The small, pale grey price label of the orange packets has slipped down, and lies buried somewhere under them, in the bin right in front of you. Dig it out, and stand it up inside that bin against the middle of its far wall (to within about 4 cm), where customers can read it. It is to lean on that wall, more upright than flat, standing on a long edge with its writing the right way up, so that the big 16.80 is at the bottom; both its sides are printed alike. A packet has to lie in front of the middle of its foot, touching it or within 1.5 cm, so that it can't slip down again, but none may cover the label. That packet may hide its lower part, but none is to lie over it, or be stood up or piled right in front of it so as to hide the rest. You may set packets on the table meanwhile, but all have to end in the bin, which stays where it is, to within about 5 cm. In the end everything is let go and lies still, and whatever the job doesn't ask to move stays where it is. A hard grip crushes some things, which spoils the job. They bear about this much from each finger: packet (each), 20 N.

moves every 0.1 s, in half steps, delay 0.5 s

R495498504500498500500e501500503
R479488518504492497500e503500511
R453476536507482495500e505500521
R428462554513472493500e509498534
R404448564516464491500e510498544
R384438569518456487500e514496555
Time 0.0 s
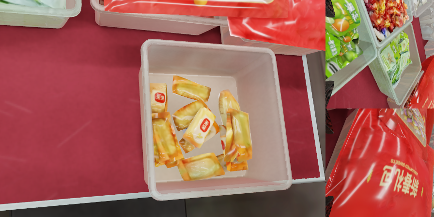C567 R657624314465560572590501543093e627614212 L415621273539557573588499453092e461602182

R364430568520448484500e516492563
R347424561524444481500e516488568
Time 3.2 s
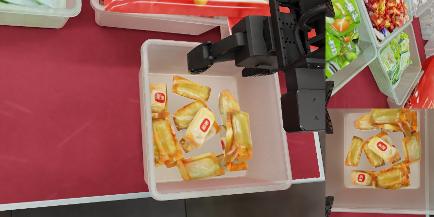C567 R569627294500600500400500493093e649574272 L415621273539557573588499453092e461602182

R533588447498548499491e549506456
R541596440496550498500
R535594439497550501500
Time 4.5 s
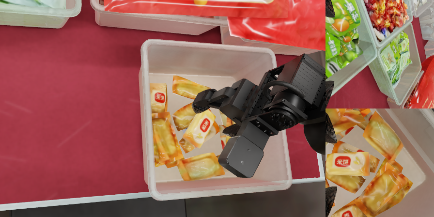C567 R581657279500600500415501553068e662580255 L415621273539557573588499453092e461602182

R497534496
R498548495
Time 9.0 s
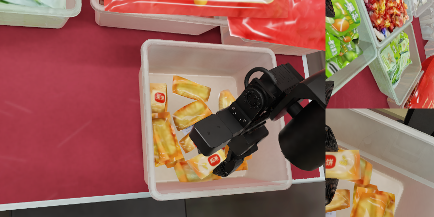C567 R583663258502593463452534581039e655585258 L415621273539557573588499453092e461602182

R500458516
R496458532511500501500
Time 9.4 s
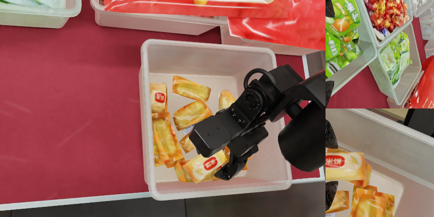C567 R583664257502593462452534581052e655585258 L415621273539557573588499453092e461602182

R491500572546496504500e499472522
R492516562537496504500e496484516
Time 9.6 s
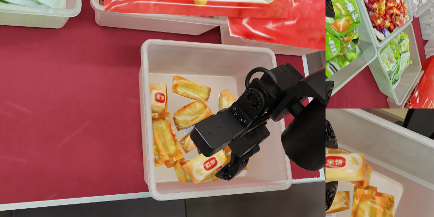C567 R583662257503593462452534581052e655583260 L415621273539557573588499453092e461602182

R493524551527496501500
R497528535516498500500
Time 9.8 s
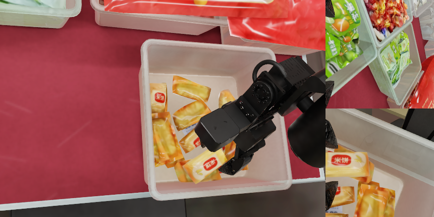C567 R583658261502594467452530583052e655581261 L415621273539557573588499453092e461602182

R499528520509500500500
R498516508
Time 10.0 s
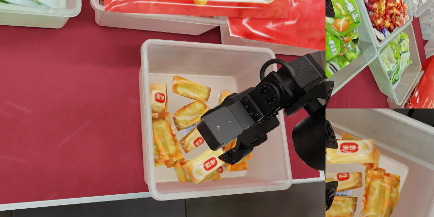C567 R582657269501598481452517586052e655579263 L415621273539557573588499453092e461602182

R498506499
hold
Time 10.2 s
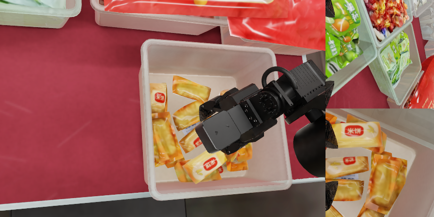C567 R581659275500600493451506587052e655578264 L415621273539557573588499453092e461602182

hold
hold
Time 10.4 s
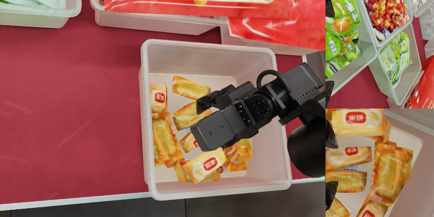C567 R581661278500600498451501587052e654579264 L415621273539557573588499453092e461602182

R498502499499488502460
R496504498496478503460
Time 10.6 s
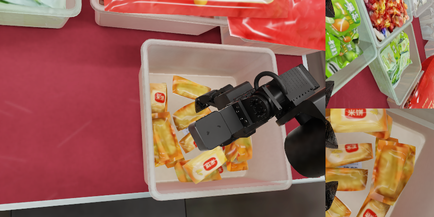C567 R581662279500600499451501587052e654579264 L415621273539557573588499453092e461602182

R502504501493460501460
R498504504490442502475
R500506509489434503488
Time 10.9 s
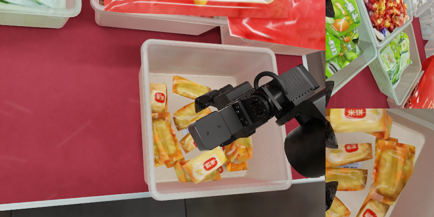C567 R581662279500600499451501587052e654579264 L415621273539557573588499453092e461602182

R500508509489430503500
R502508510489428503500
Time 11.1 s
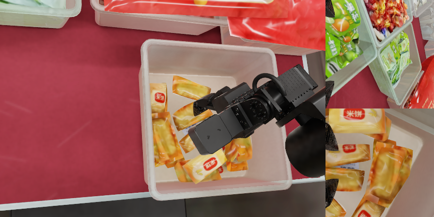C567 R580663278499600498445501584034e655578264 L415621273539557573588499453092e461602182

R497508510489426503500
R497506510489428503500
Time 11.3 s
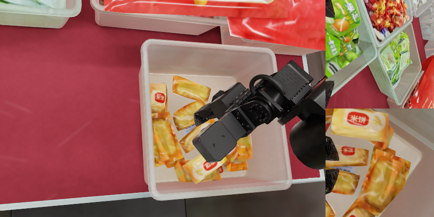C567 R579663277499600494431503572007e657576264 L415621273539557573588499453092e461602182

R495506509489428503500
R495508509489434503500
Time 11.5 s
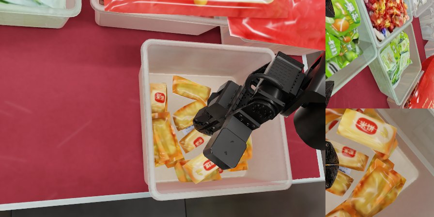C567 R578664276499599489415505552000e658572266 L415621273539557573588499453092e461602182

R495508509489440503500
R496506507492452502500
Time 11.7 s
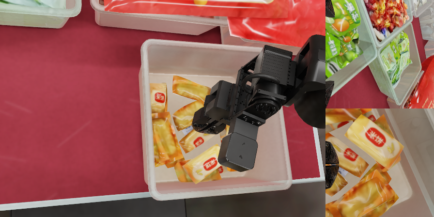C567 R578665276501599485404505526000e656570269 L415621273539557573588499453092e461602182

R498504508495462502500
R498512504497480501500
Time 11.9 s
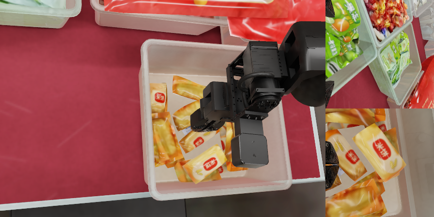C567 R578666276505598481400504499000e652568273 L415621273539557573588499453092e461602182

R497520505e487516500
R498522499
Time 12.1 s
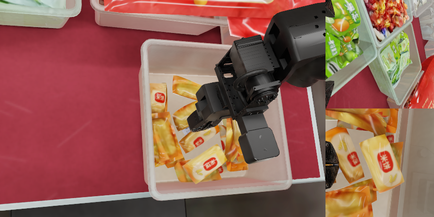C567 R577667276508597478403502474000e646567277 L415621273539557573588499453092e461602182

R497522496
R499512497
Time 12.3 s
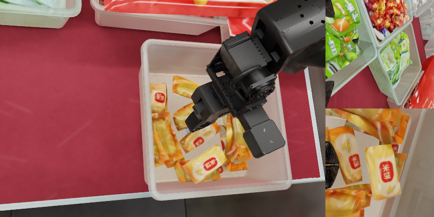C567 R577667276511597477409500459000e641567280 L415621273539557573588499453092e461602182

R499504497
R511500508
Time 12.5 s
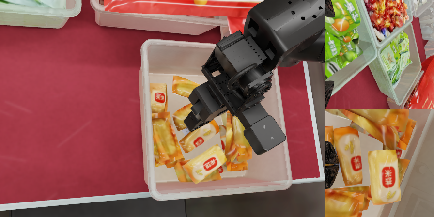C567 R577669277512597478411500454000e638567281 L415621273539557573588499453092e461602182

R524500519
R529500527
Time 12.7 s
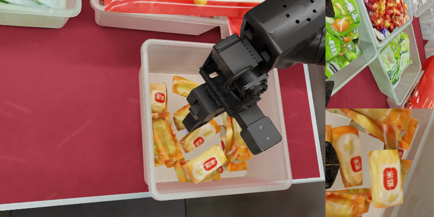C567 R577671277512597478411500454000e638569281 L415621273539557573588499453092e461602182

R523498524
R513498514
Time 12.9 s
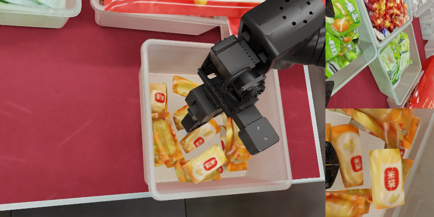C567 R577672277512597478411500454000e637570281 L415621273539557573588499453092e461602182

R505498507
R507498488
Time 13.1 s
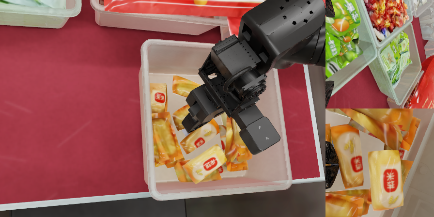C567 R578672277512597477412500453000e638569281 L415621273539557573588499453092e461602182

R514498474
R516498466
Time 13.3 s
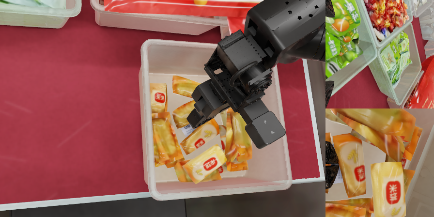C567 R581672280512597477412500453000e639569280 L415621273539557573588499453092e461602182

R513500466
R508500481
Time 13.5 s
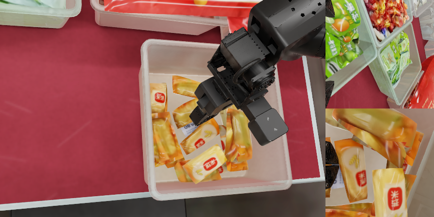C567 R582672281512597477411500453000e639568280 L415621273539557573588499453092e461602182

R502500492
R491498504
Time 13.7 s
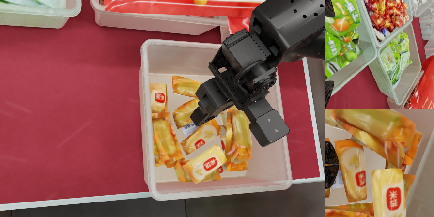C567 R583672280512597478411500454000e641568280 L415621273539557573588499453092e461602182

R483498511
R481498515
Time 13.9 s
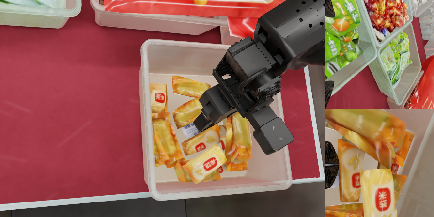C567 R584672277512597478411500454000e643568279 L415621273539557573588499453092e461602182

R483496516
R488496510
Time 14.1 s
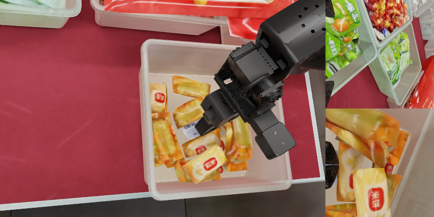C567 R585672275512597477411500454000e644568278 L415621273539557573588499453092e461602182

R495498504
hold
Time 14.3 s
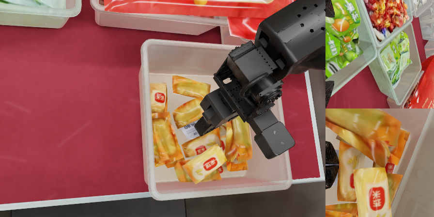C567 R584672276512597477411500454000e643568278 L415621273539557573588499453092e461602182

hold
R500498500498500499540
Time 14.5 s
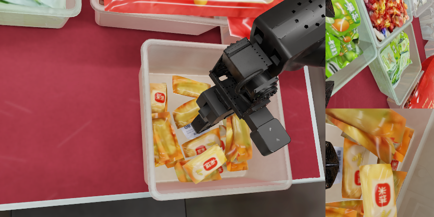C567 R582672277512597477411500454000e641569279 L415621273539557573588499453092e461602182

R500498500496500498540
R500500500496498498540
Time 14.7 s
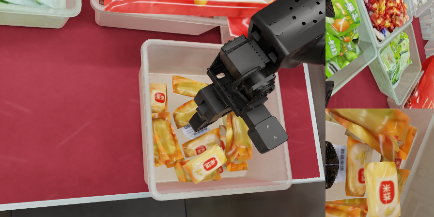C567 R581672278512597477411500454000e640569280 L415621273539557573588499453092e461602182

R502500501496500498540
R501500498495500497535
R501500498495500497524
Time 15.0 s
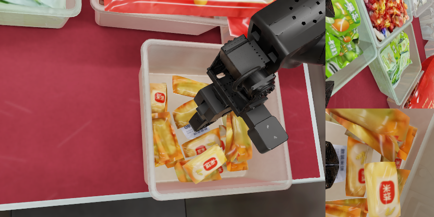C567 R581672278512597477411500454003e640569280 L415621273539557573588499453092e461602182

R501506498496500498512
R502512501
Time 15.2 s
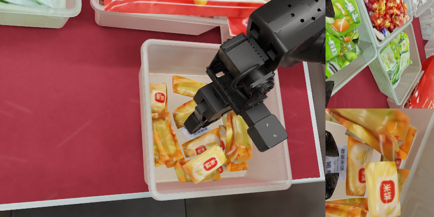C567 R581672278513596476411500453031e640569280 L415621273539557573588499453092e461602182

R501516498
R500520496
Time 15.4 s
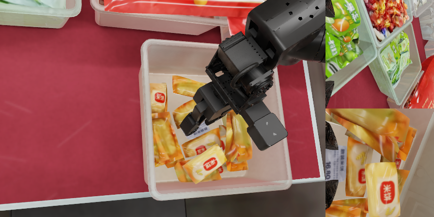C567 R581672278513596475412500453054e639569280 L415621273539557573588499453092e461602182

R500514496
R500506496
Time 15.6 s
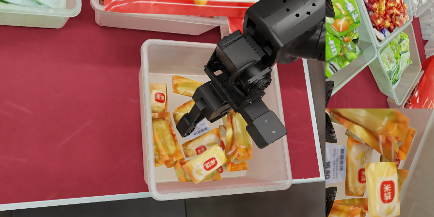C567 R582672278514595473412500453070e638569281 L415621273539557573588499453092e461602182

R498500495
R498500495
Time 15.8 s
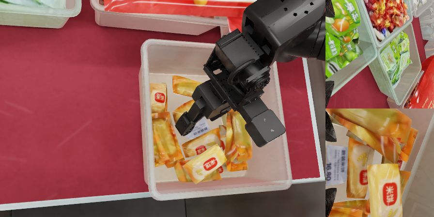C567 R582673278514595474411500453072e637569281 L415621273539557573588499453092e461602182

R498500495
R500502496
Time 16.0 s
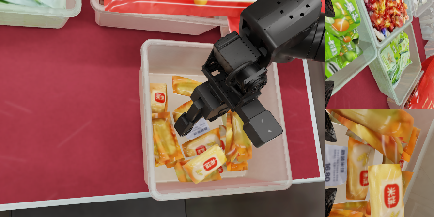C567 R582675278514595474411500453072e637570281 L415621273539557573588499453092e461602182

hold
hold
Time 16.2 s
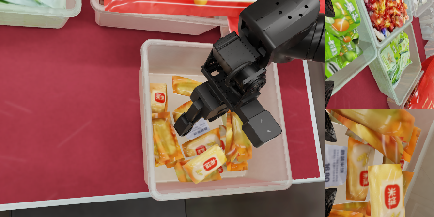C567 R582675278514595474411500454072e636570281 L415621273539557573588499453092e461602182

hold
hold
R500500500500500500494
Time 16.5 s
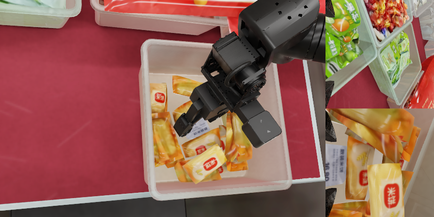C567 R582675278514595473411500453072e636570281 L415621273539557573588499453092e461602182

R500500500500500500494
R500500500500500500488
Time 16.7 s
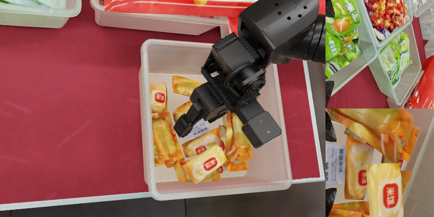C567 R582676278514595473412500453072e636570281 L415621273539557573588499453092e461602182

R500500500500500500488
R498502499500500500488
R499504497500500500488
R499504497500500500488
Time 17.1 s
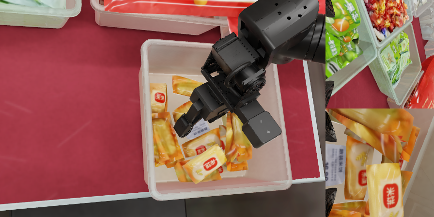C567 R582675278514595473412500453071e636570281 L415621273539557573588499453092e461602182

R499504497500500500494
R499488497500502500494
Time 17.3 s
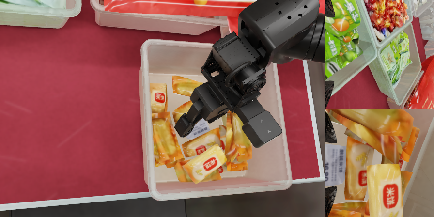C567 R582675278515595473412500453066e636570281 L415621273539557573588499453092e461602182

R499474497500502500494
R501458503502506501504
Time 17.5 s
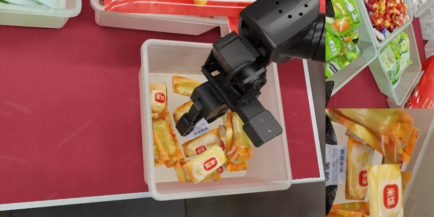C567 R582675278515595473412500453063e636570281 L415621273539557573588499453092e461602182

R498450508505512503500
R497440514511536506500
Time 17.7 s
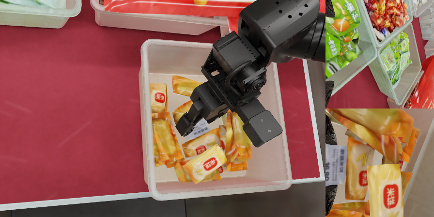C567 R582675278515595473412500453063e636570281 L415621273539557573588499453092e461602182

R496432520515556506500
R499440522514572508500
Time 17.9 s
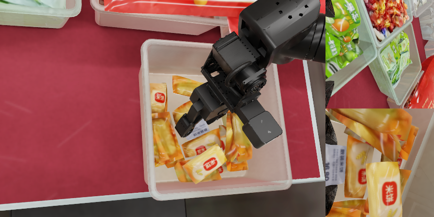C567 R582674277514595472412500453063e637570281 L415621273539557573588499453092e461602182

R496452520513580509500
R500462518513584509500
